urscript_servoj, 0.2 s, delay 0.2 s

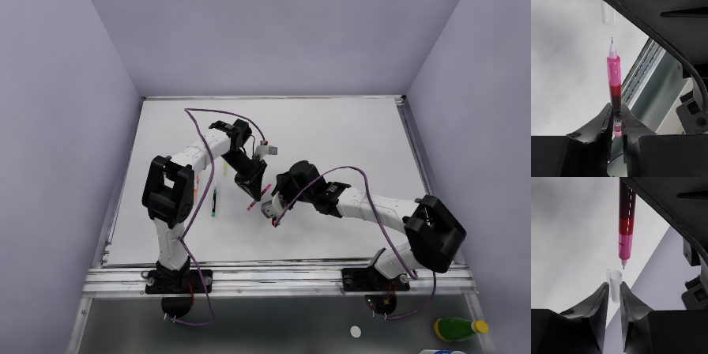R joints 48 84 47 -2 -4 -95, 296 -10 120, 45 62 -64, 37 53 76, 13. L joints -27 111 88 -70 45 14, 237 60 120, -35 -62 -70, -48 -52 70, 9. Camera -167 45 951, 49 -1 -87, -1 -100 0
servoj([0.8328, 1.4658, 0.8119, -0.0344, -0.0730, -1.6585]) # right
rq_move(216) # right
servoj([-0.4693, 1.9370, 1.5340, -1.2176, 0.7843, 0.2370]) # left
rq_move(229) # left

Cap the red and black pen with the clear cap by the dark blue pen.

servoj([0.8353, 1.4693, 0.8254, -0.0412, -0.0704, -1.6490]) # right
rq_move(255) # right
rq_move(255) # left
